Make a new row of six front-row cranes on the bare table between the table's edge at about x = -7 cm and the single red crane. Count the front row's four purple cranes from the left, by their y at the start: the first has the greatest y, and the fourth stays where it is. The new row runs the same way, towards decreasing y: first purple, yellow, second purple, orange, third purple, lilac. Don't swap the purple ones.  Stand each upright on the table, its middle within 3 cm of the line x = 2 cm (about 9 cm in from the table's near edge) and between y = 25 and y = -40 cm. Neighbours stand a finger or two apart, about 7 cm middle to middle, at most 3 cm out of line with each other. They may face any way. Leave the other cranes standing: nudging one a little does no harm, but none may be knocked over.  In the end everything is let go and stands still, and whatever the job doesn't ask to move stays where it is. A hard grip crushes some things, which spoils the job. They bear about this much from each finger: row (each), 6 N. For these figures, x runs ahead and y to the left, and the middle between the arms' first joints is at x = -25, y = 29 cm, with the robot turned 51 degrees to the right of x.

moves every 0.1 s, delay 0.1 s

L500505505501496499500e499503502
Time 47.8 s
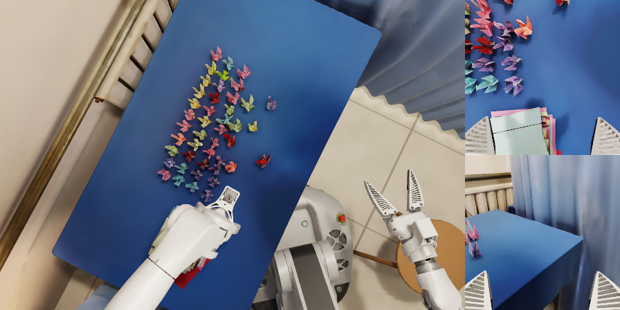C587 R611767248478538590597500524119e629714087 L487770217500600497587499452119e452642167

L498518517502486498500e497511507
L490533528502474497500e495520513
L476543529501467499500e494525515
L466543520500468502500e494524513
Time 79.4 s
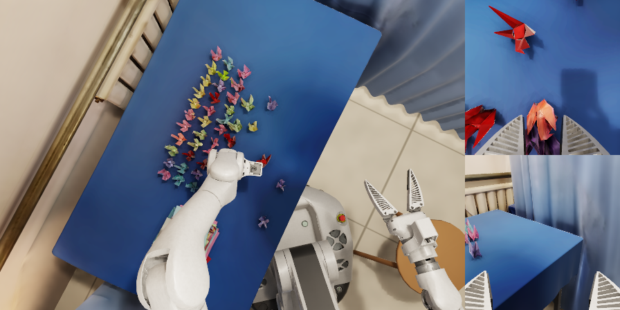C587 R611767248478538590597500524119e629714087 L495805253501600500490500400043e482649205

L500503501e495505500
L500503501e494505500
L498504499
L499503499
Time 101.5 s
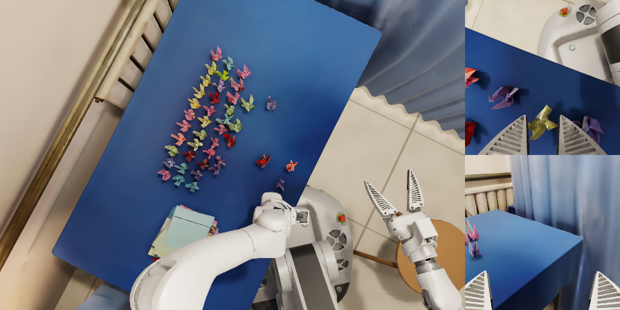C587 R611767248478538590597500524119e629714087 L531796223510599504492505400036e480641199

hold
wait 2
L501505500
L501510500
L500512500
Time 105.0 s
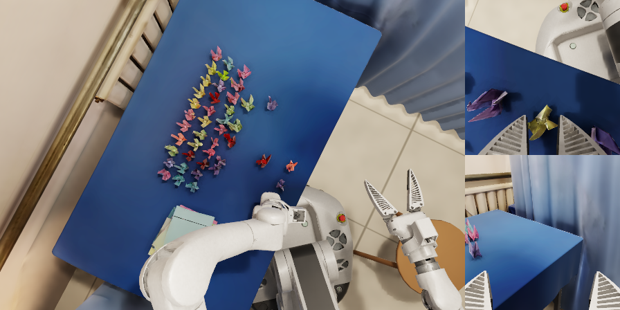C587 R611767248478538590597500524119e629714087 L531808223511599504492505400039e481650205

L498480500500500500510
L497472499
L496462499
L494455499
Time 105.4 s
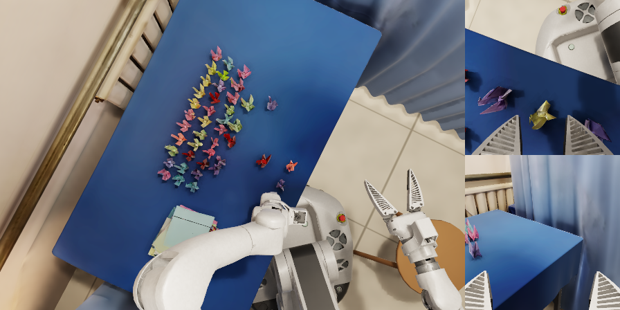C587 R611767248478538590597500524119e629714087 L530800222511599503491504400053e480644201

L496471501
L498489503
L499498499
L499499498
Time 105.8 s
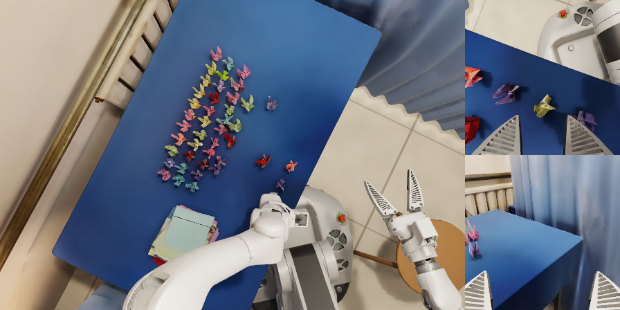C587 R611767248478538590597500524119e629714087 L529791222511599504491505401053e478637195

L499499498
L499499498
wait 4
L496502505e499501500
L486505520499496500500e499503502
L471508539499493500500e498506503
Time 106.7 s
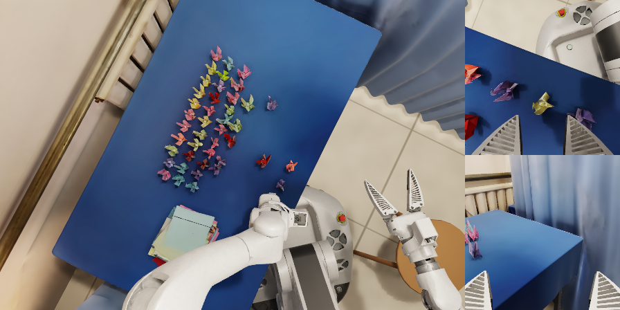C587 R611767248478538590597500524119e629714087 L528791223510599503493504400053e478637195

L454509551499492501500e498508504
L438509554499492503500e498509505
L426506550499493505500e497510505
L422502540499494506500e497509504
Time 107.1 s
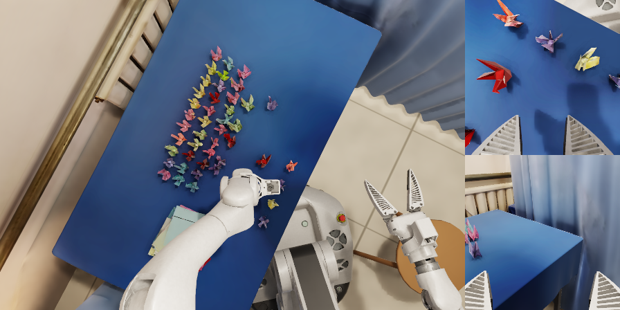C587 R611767248478538590597500524119e629714087 L506795242507600501505501400053e477640196

L432499529499496505500e498507503
L456498517500498504500e499504502
L482500508e500502501
L495501502
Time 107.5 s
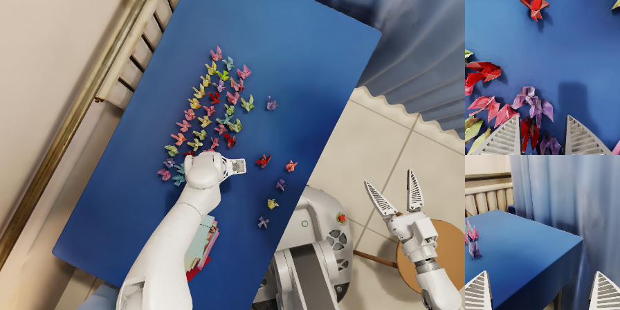C587 R611767248478538590597500524119e629714087 L483794251500600500511500401053e476642197

L498501500
hold
hold
hold
hold
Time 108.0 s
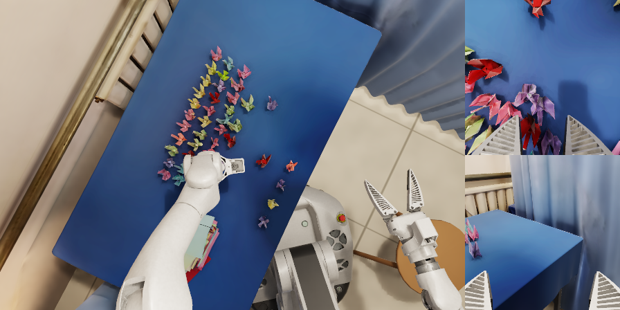C587 R611767248478538590597500524119e629714087 L482794251500600500511500401053e476642197

hold
L500506500500499500493
L499511499500497500493
L500508499
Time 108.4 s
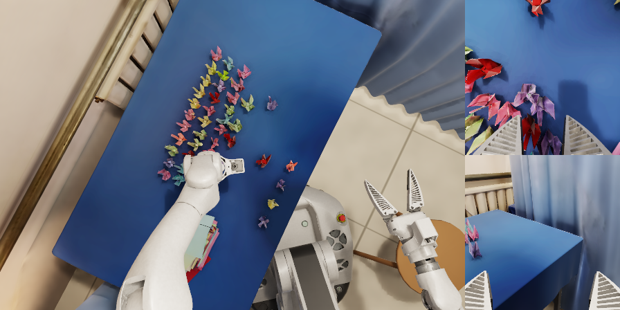C587 R611767248478538590597500524119e629714087 L482796251500600500511500401047e476643198

L501508500e491509500
L501509501e490511500
L497512498
L498510499
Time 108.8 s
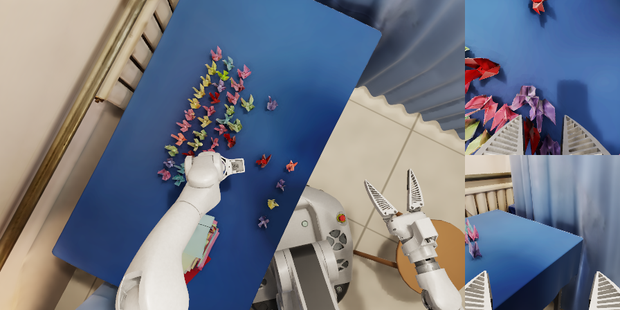C587 R611767248478538590597500524119e629714087 L482799251500600500512500401045e474646198

L499508501
L500507502
L500507502
L500506501e494508500
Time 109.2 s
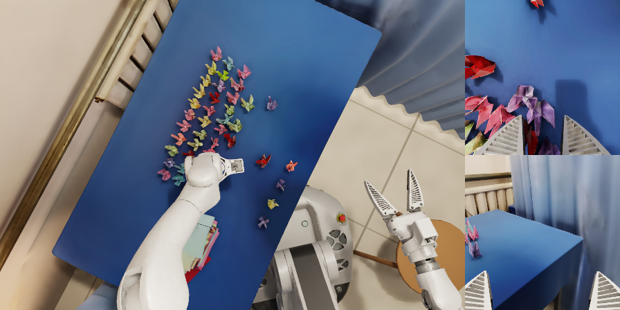C587 R611767248478538590597500524119e629714087 L482803251500600500513500401045e473649199

L500505502e494507499
L499506498
L499505499
L499504501
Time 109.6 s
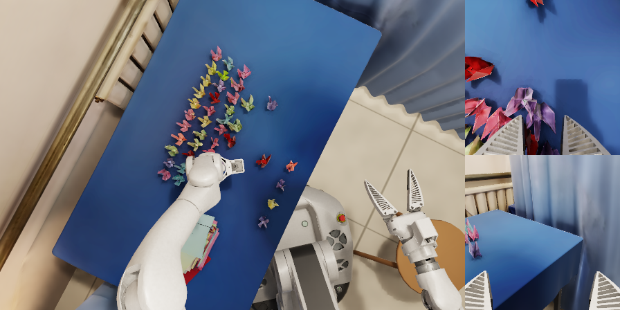C587 R611767248478538590597500524119e629714087 L482805251500600500512500401045e472651200

L499503502
L499503502
L499503502
L499502502
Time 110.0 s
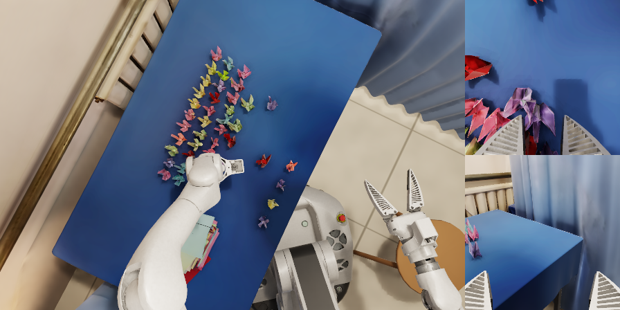C587 R611767248478538590597500524119e629714087 L482806250500600500513500401045e472652200

L500502503
L500502503
L500502502
L500502502
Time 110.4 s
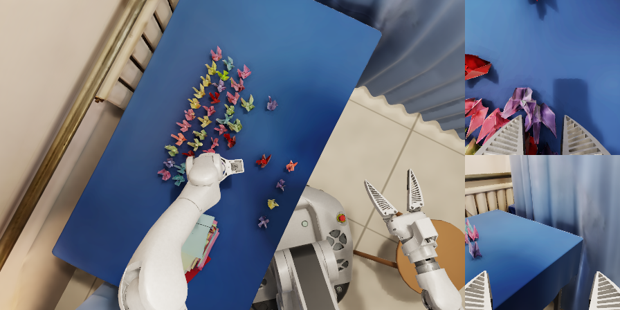C587 R611767248478538590597500524119e629714087 L482807251500600500513500401045e472653201

L500502502
L500502502e496504499
L500502502e496504499
L499504499
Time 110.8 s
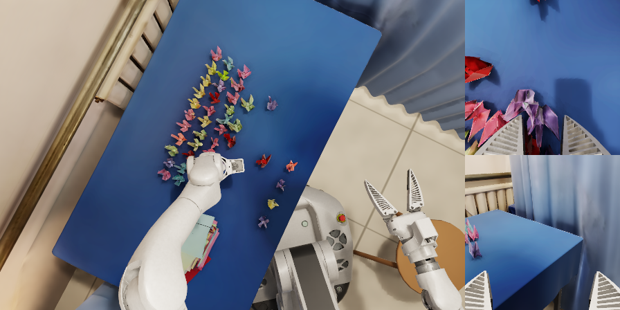C587 R611767248478538590597500524119e629714087 L482808251500600500512500401045e471654201

L499503500
hold
L499500502
L499499502
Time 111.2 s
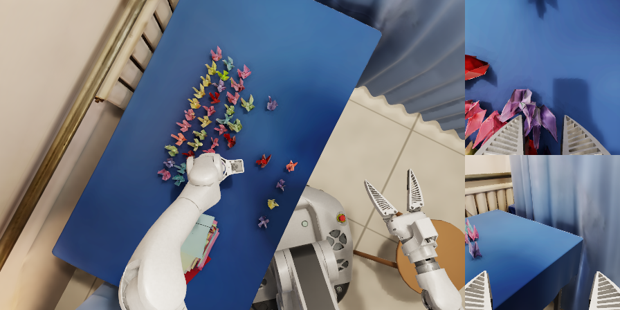C587 R611767248478538590597500524119e629714087 L482809251500600500513500401045e471655201

L499499502
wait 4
L500500500500500500492
L500500500500500500492
hold
hold
hold
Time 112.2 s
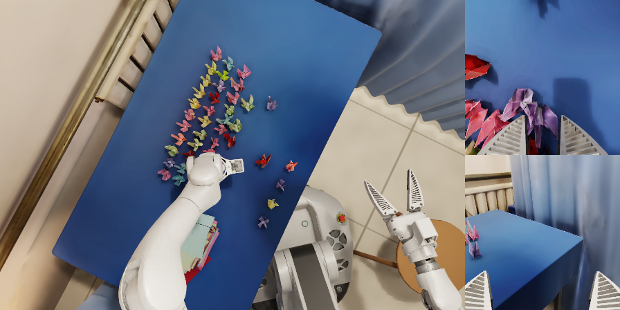C587 R611767248478538590597500524119e629714087 L482809251500600500513500401038e471654200

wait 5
L500488500
L500476500
L500464500
L500458499
L500453500
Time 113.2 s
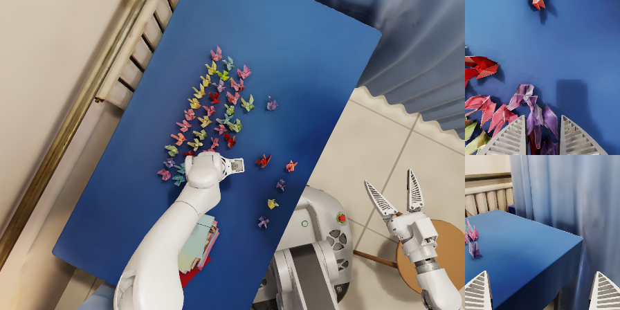C587 R611767248478538590597500524119e629714087 L482799251500600500512500401038e471648197

L500452499
L501452499
L501452499
L501471499
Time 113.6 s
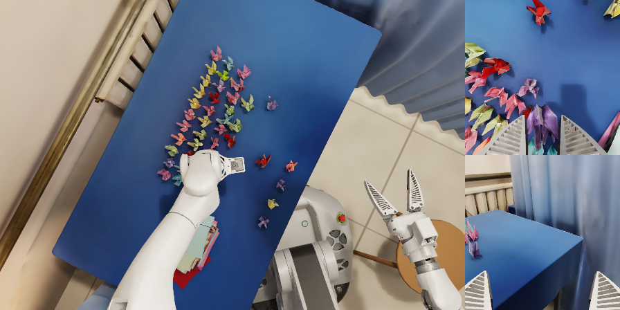C587 R611767248478538590597500524119e629714087 L482780251499600500512500401038e471637190

L501490499
L501500496
L501501496
L501501496
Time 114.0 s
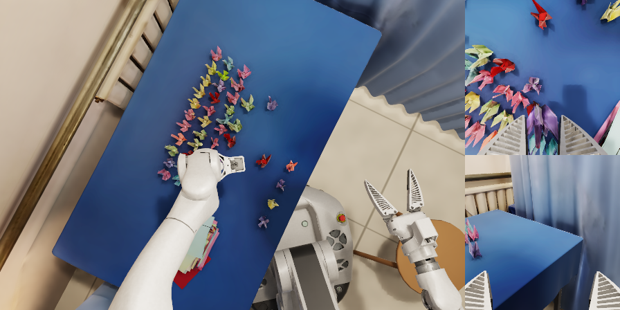C587 R611767248478538590597500524119e629714087 L482775252499600501512501401038e471634187

L501501498
hold
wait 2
L501501505e503501504
L504504518501499503500e512505515
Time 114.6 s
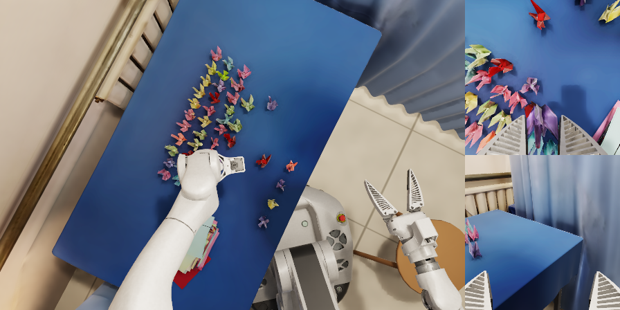C587 R611767248478538590597500524119e629714087 L482775252500600500513500401038e472634188

L513509535503498506500e524511529
L525518546504497507500e536520540
L544528549503498506500e546530547
L568537542502499504500e553540547
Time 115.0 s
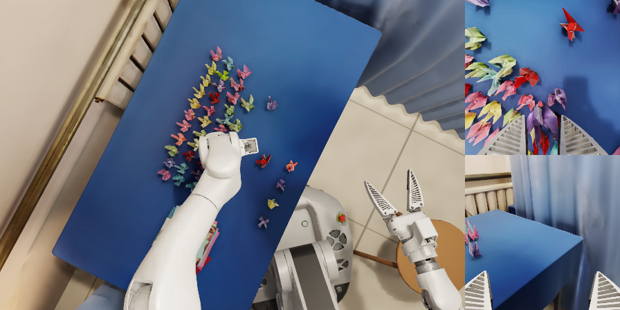C587 R611767248478538590597500524119e629714087 L490778267493600505516506402038e482640198

L589546527501498501500e557547542
L603550507498498498500e558551534
L606549489496498496500e555550525
L598544476495497495500e548545515
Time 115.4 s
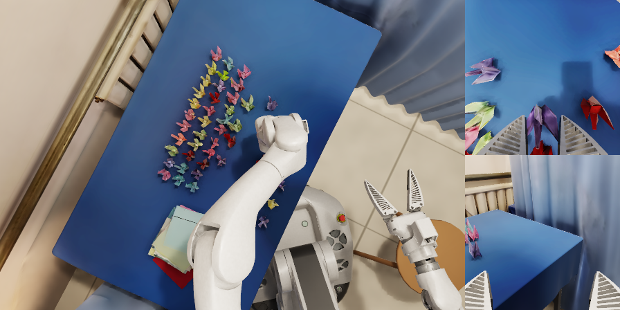C587 R611767248478538590597500524119e629714087 L527794278494600506520507402038e503656213

L578533471494498496500e537535508
L548521477496499497500e523522503
L519510489e509509501
L504502499
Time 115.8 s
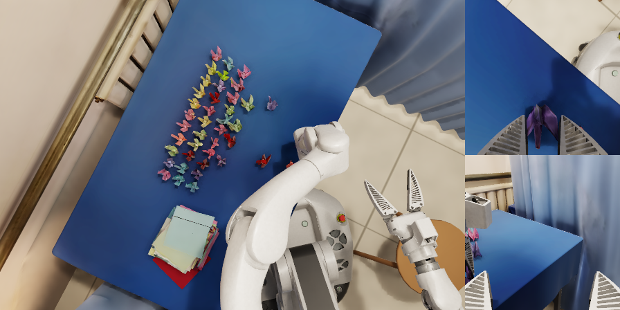C587 R611767248478538590597500524119e629714087 L554805269500600500523500403038e516668217

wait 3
L500501501
L500503501
L500504501
L500503501
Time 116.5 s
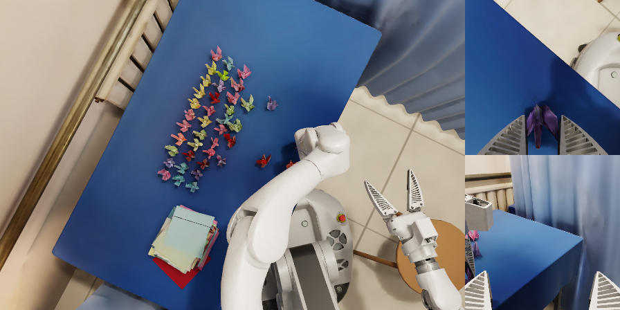C587 R611767248478538590597500524119e629714087 L555806269500600500523500403038e516669217

L499503502
L499503502
L499503501
L499503501
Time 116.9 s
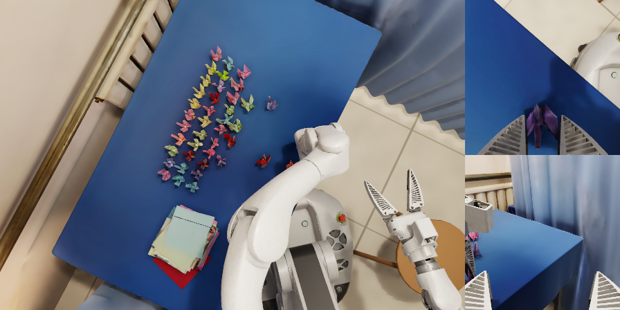C587 R611767248478538590597500524119e629714087 L555807269500600500523500403038e516670217

L499504502
L499504502
L500503501
L500503501
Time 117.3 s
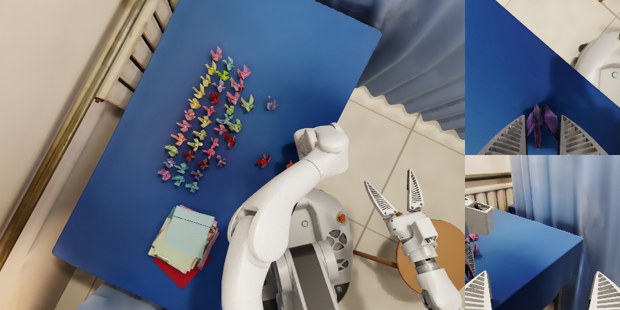C587 R611767248478538590597500524119e629714087 L555808269500600500523500403038e517670218

L500503502
L500504502
L500503501
L500502501
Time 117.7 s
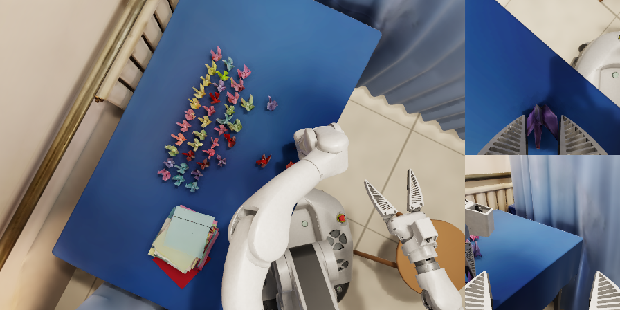C587 R611767248478538590597500524119e629714087 L555809269500600500523500403038e517671218

L500501502
hold
hold
hold
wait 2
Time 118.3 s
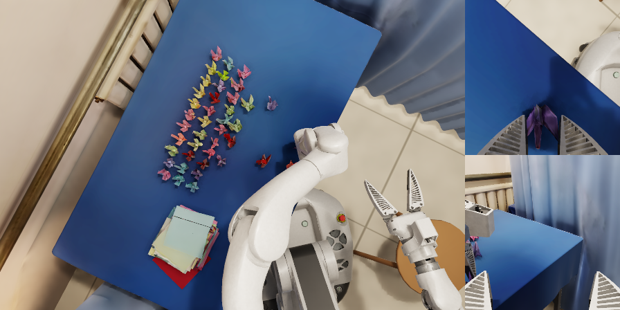C587 R611767248478538590597500524119e629714087 L555809269500600500523500403038e517671218

hold
L500496500500500500525
L500492500500500500525
L500483500500500500514
L500476500
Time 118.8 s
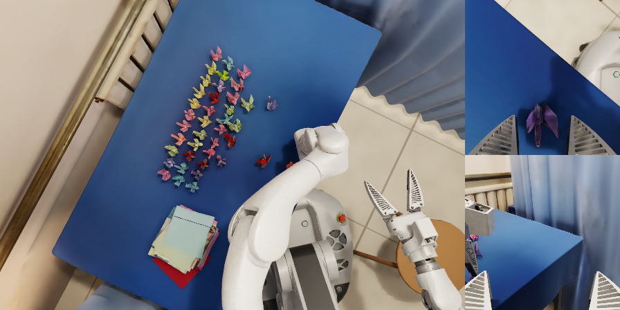C587 R611767248478538590597500524119e629714087 L555807270500600501522501402062e517670217

L499467499
L499462499
L499475500
L499490500
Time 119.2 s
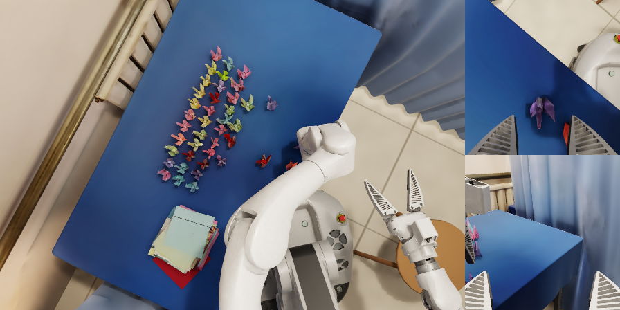C587 R611767248478538590597500524119e629714087 L555796270500600501522501402063e515662216

L500498498
L500498497
L500498498
L500499498
hold
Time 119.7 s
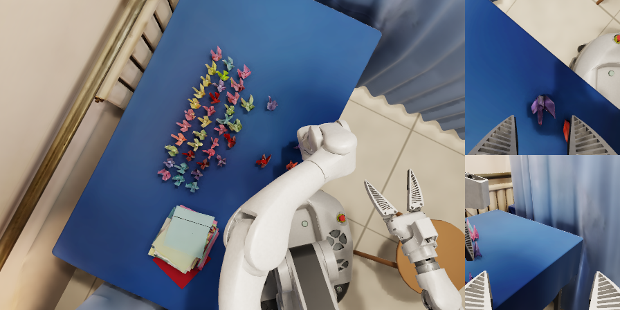C587 R611767248478538590597500524119e629714087 L554794270500600501522501402063e514661216

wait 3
L480500536506493498500e493502501
L432495603519480495500e476506502
L442494584516484496500e479504501
L447490564514487497500e482503500
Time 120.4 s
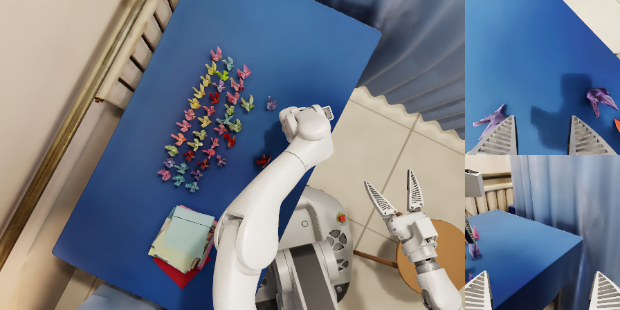C587 R611767248478538590597500524119e629714087 L540793291502599515537513408063e511662216

L472495536508493498500e490502500
L484496518504497500500
L501500502
hold
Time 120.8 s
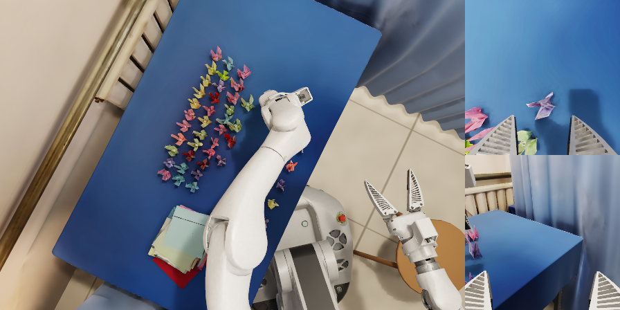C587 R611767248478538590597500524119e629714087 L529791303502597524546520413063e506663216

hold
hold
hold
hold
hold
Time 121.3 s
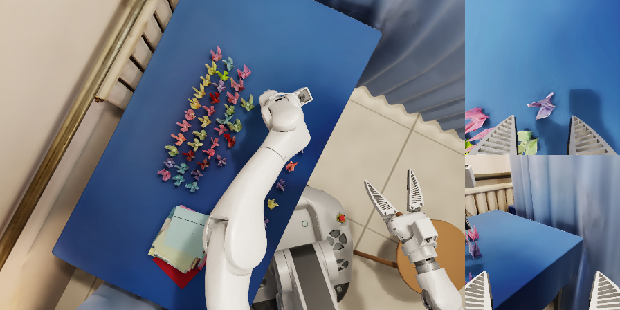C587 R611767248478538590597500524119e629714087 L529791303502597524545521413063e506663216

hold
L501506502500498499492
L501512504500497499492
L502515503500496499500
L503515502499496499500
L502510499
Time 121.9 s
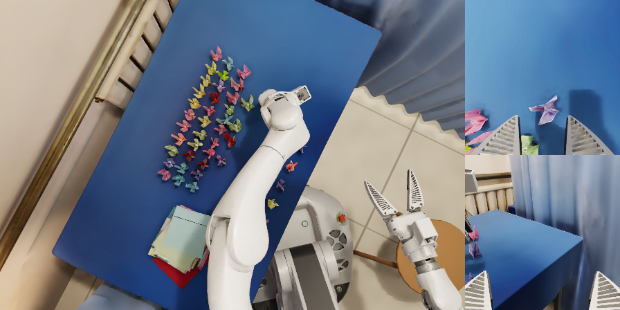C587 R611767248478538590597500524119e629714087 L530796306502597525549521416054e508667217

L501510499
L500511500
L499512500
L500511501
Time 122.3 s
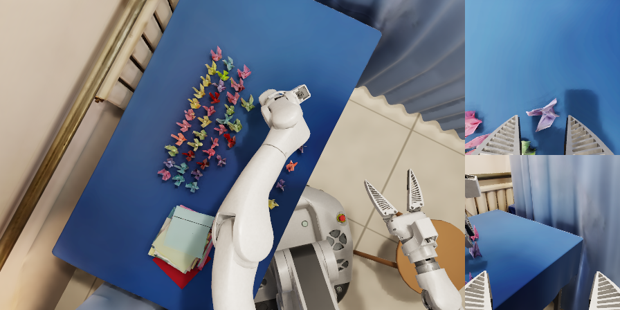C587 R611767248478538590597500524119e629714087 L530799306502597524550520416054e510670218

L500509501
L500509500
L499508500
L499507501
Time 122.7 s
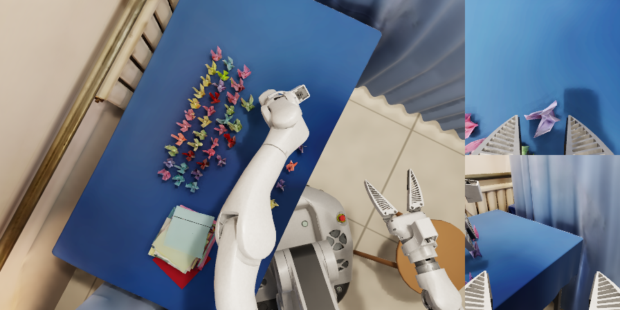C587 R611767248478538590597500524119e629714087 L530802307502597524550520416054e512673218

L500506501
L500506500
L499506500
L499505500
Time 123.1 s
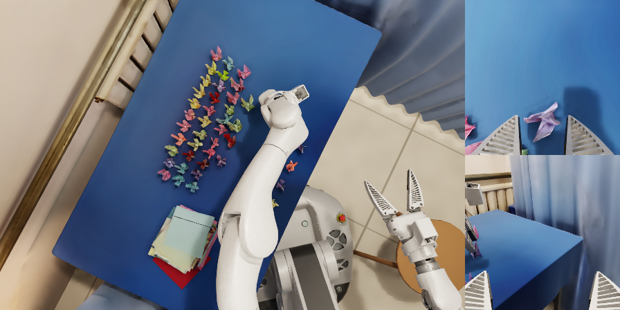C587 R611767248478538590597500524119e629714087 L530805307502597524550520416054e513675218

L500504500
L500504500
L499504500
L499504500
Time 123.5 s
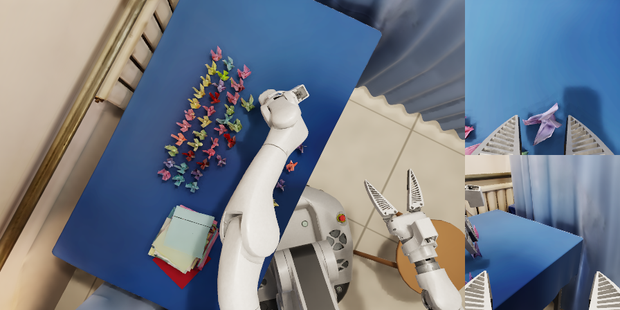C587 R611767248478538590597500524119e629714087 L530806308502597524550520416054e514677218

L499503500
L499503500
L499503500
L499503499
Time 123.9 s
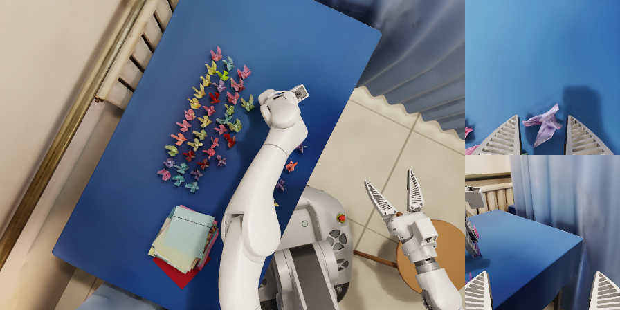C587 R611767248478538590597500524119e629714087 L530807308502597524551520416054e514678218

L500503499
L499503500
L499503501
L499503500
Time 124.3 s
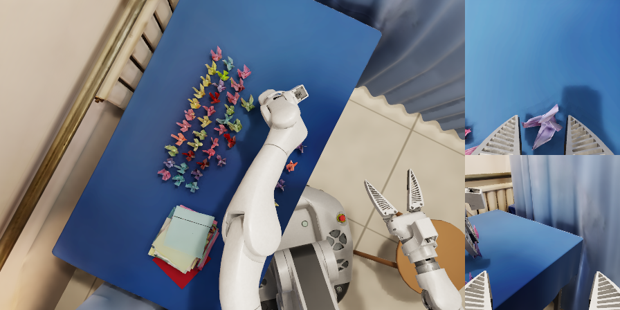C587 R611767248478538590597500524119e629714087 L530808308502597524551520416054e515679219

L500503500
L499502500
hold
hold
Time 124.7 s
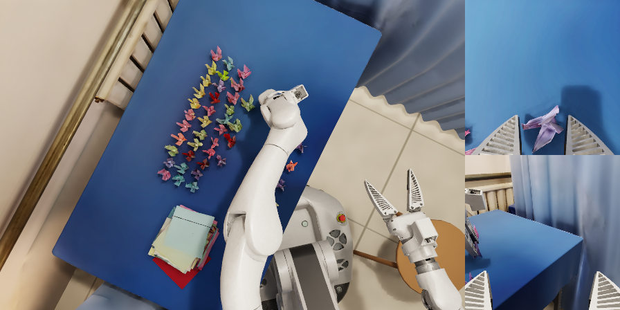C587 R611767248478538590597500524119e629714087 L530809309502597524550520416054e516680219

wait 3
L500500500500500500491
L500500500500500500491
hold
hold
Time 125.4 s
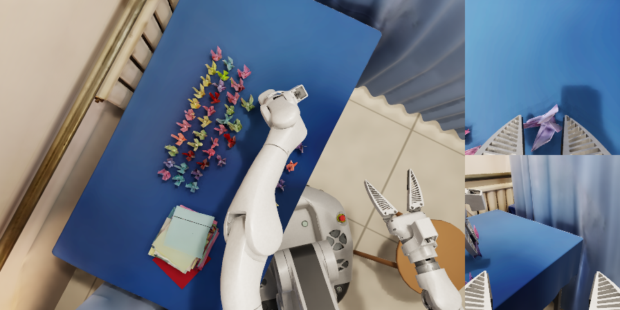C587 R611767248478538590597500524119e629714087 L530809308502597524550520416046e516680218

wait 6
L500489500
L500478500
L499466500
L499460500
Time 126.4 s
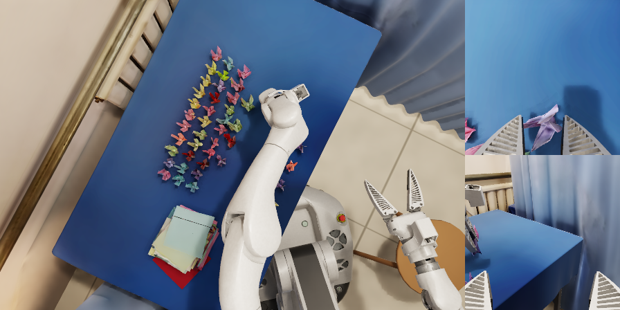C587 R611767248478538590597500524119e629714087 L530804308502597524550520415046e514676218

L499455501
L500454500
L500471500
L499489500
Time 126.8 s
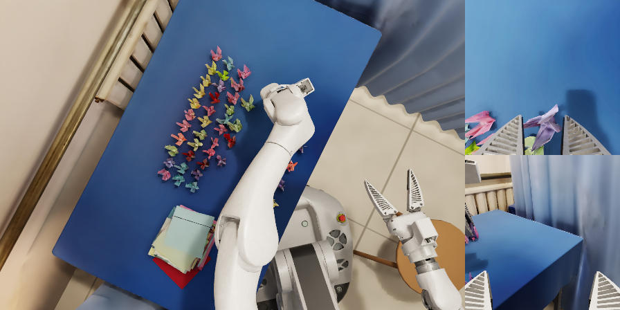C587 R611767248478538590597500524119e629714087 L530788309502597524550520416046e512665217

L500499498
L501499498
L501499498
hold
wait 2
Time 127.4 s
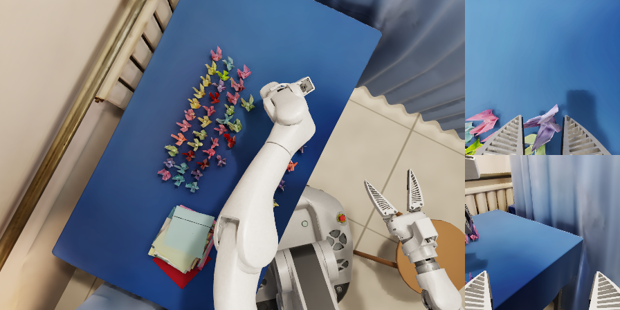C587 R611767248478538590597500524119e629714087 L530787308502597524550520416046e512664217

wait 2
L510507495500502500500e499501500
L534523482500506500500e503505501
L559540463499511501500e509511502
L574545449499514500500e512514502
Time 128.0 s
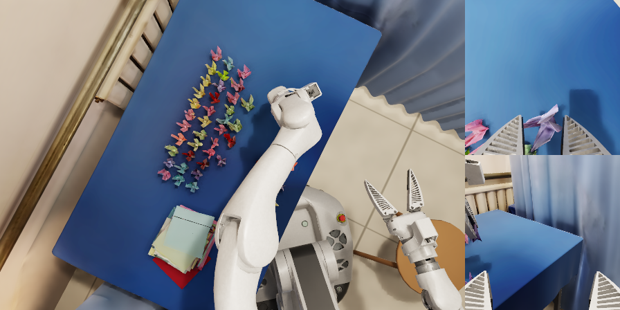C587 R611767248478538590597500524119e629714087 L539792304503597525546521413046e512665217

L569540446499514500500e511513502
L547526460499510500500e508510501
L521512480499504500500e504505501
L504504495
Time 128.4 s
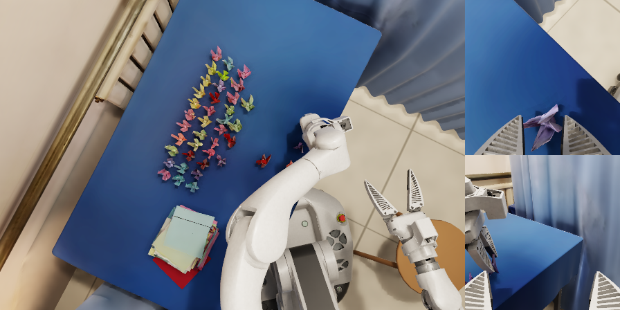C587 R611767248478538590597500524119e629714087 L562804288507597523532520407046e516669217

hold
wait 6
L500502500
L500503500
L500504501
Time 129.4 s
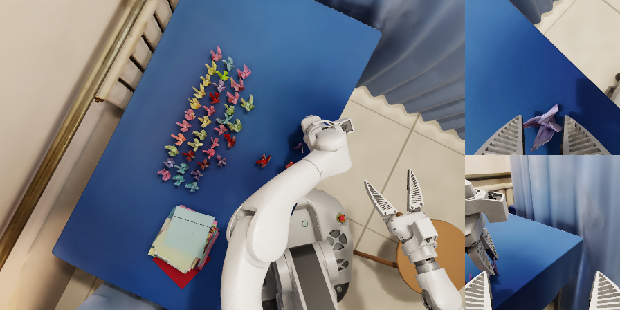C587 R611767248478538590597500524119e629714087 L563805287507597523532519407046e516670217

L499503502
L499503502
L500503502
L500502503
